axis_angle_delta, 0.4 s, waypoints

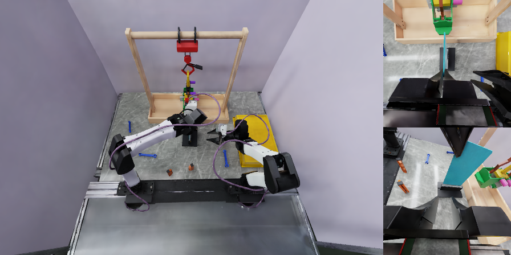R 257 -104 153, 19 96 -18, 95 -14 27, 35. L 296 9 220, 75 -3 -66, -5 -100 -1, 3. Camera -184 0 968, 53 -1 -85, -1 -100 0

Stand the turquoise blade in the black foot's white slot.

right position: 0.0 0.0 0.0; rotation: 0.11 -0.99 0.05 0.9; gripper: 3.5
left position: 0.2 -0.4 -0.9; rotation: -0.48 -0.68 -0.56 1.0; gripper: 0.0
